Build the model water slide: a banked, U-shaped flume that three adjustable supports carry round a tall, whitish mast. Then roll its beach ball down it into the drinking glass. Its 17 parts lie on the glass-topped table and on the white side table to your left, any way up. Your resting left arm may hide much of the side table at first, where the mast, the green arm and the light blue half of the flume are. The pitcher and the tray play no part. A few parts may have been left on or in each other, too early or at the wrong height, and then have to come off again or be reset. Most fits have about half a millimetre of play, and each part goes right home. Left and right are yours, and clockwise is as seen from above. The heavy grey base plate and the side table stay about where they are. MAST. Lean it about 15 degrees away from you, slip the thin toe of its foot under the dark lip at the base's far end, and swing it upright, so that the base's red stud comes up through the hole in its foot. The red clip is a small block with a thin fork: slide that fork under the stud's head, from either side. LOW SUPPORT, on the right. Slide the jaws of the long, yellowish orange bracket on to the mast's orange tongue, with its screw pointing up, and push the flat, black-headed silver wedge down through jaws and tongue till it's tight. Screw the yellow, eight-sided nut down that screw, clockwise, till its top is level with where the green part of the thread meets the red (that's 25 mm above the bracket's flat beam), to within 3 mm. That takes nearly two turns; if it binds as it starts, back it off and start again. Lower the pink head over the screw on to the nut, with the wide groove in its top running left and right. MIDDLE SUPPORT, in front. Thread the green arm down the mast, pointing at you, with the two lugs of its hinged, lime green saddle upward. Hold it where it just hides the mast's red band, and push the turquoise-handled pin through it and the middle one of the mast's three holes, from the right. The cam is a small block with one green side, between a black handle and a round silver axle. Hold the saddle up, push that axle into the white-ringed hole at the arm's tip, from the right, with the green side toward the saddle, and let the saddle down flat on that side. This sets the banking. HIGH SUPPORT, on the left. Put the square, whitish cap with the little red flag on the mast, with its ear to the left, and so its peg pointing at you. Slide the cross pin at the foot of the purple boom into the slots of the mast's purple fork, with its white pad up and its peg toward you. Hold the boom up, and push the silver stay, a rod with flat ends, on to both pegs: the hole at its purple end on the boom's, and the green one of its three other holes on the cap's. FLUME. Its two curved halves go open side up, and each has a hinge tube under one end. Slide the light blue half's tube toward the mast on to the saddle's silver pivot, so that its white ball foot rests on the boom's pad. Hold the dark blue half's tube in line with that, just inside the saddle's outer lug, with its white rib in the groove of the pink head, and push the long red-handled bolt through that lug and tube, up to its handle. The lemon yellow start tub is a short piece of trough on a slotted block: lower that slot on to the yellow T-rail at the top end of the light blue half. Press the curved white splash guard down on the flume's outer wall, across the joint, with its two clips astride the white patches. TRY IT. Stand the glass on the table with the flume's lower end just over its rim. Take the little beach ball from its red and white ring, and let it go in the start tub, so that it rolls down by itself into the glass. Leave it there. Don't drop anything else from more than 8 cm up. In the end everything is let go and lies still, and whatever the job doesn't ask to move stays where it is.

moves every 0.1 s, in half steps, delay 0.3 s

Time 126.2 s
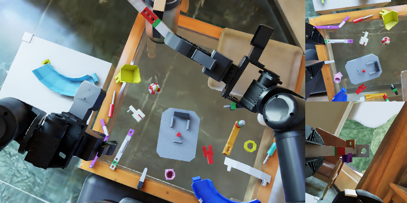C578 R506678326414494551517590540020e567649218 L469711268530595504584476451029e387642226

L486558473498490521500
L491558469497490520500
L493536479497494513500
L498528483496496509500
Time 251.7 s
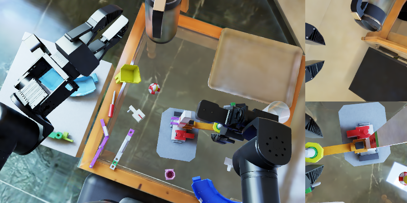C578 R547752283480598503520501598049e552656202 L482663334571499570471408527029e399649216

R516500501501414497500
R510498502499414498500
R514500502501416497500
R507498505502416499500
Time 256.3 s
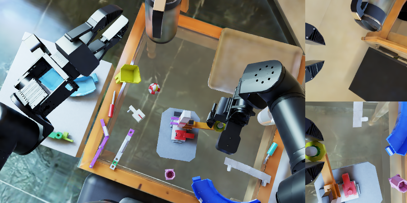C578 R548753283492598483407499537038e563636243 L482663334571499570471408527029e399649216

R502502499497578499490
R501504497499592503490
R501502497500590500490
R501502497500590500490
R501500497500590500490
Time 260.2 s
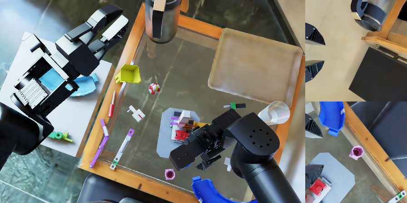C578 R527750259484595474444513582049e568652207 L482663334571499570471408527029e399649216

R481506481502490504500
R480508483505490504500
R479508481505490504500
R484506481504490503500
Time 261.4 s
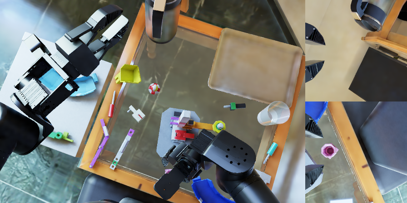C578 R514755250482596480427501568049e566653203 L482663334571499570471408527029e399649216

R498500496
R498500496
R500500496
R500500496
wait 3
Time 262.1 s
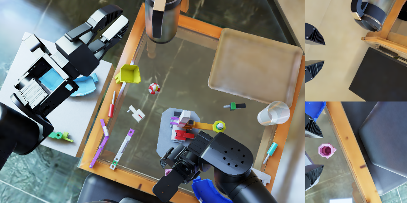C578 R513755250482596480426500567049e566653203 L482663334571499570471408527029e399649216

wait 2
R498516496
R495528494
R491526496
R485518501
R489516501
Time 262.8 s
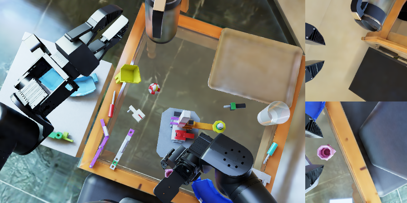C578 R514757248483596480426501567049e566653203 L482663334571499570471408527029e399649216

R489514501
R490512503
R490512503
R487512502
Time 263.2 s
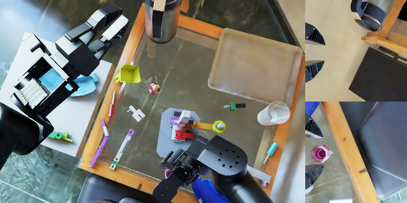C578 R513762247483596480426501567049e564653204 L482663334571499570471408527029e399649216

R489508501
R491502505501500502460
R492500506501500502460
R492498506501500502461
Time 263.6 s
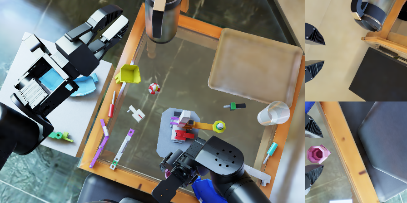C578 R512765246483596480426501567049e562654205 L482663334571499570471408527029e399649216

R492498506501500502473
R492498506501500502473
R492498506501500502472
R493498504
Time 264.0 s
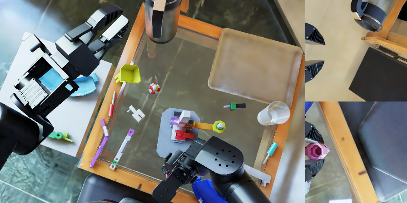C578 R512765246482596480426500567029e562654206 L482663334571499570471408527029e399649216

R495498503
hold
hold
hold
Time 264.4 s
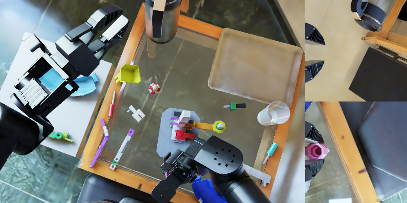C578 R512765247482596480426500567029e562654206 L482663334571499570471408527029e399649216

hold
R500470500
R502442499
R491442509497510508490
R474450520495520516490
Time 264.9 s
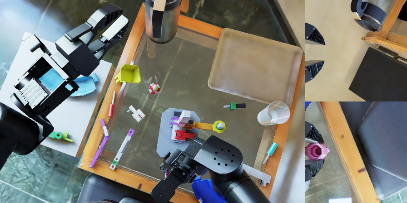C578 R511763247482596480426499567029e562654205 L482663334571499570471408527029e399649216

R466456531494526519490
R462460531492528520490
R456458532493530522490
R454456533493530522490
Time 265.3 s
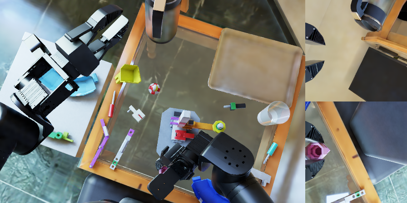C578 R506752251472594480432495574029e565654202 L482663334571499570471408527029e399649216

R458458533491528522490
R459456534492526524490
R466456535491528522490
R468454534490528523490
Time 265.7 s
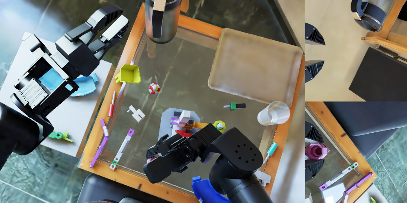C578 R497743258453587483451490587029e562654200 L482663334571499570471408527029e399649216

R471452535490526525490e500500500
R475452535490526523490e504498500
R484454535490524521490
R487452536490526523490
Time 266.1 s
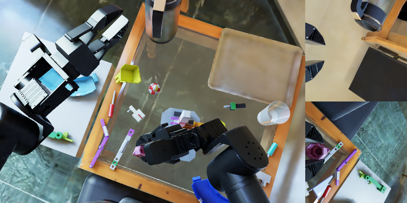C578 R489733265435575489472489595029e559655199 L482663334571499570471408527029e399649216

R486448539489526526490
R488448538490524523490
R494448537490524523490e505498497
R493446535489524526490e511498499
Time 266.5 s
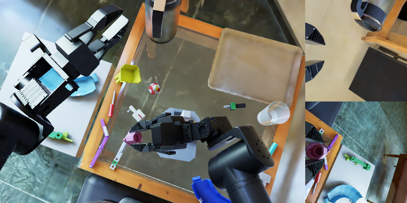C578 R484722273421561497492494599029e558656198 L482663334571499570471408527029e399649216

R508454532488522524490 L501518484510510502519
R510452533489522526490 L501534468520518503519
R509450536489522526490 L500550464522522507514
R508448534489520526490e505498497 L503550462523522506505
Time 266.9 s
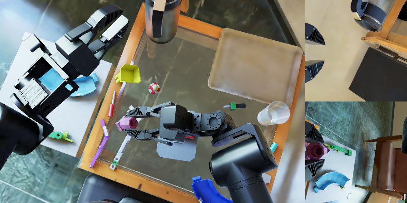C578 R482710282411545508510502599029e557656197 L483663333572497569472408526031e399649217

R515454533488520529490e513498500 L502548465523522506500
R524468528489518526490 L503548462522522507500
R528480528489520526490 L502546465523522506500
R526480529488520529490 L503546462522524504500
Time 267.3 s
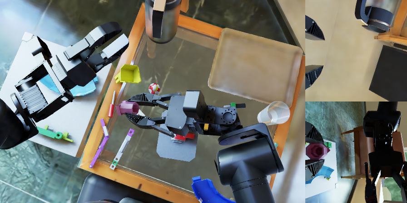C578 R483698289405526519524514596029e556656196 L483672325582488556478403513047e394647224

R527488527488518529490e503500505 L502546465523522506500
R532494526489518531490e508498512 L502546465523522506500
R534508518490514525490 L503542467521520505500
R531512513490512521490 L503534476516516505500
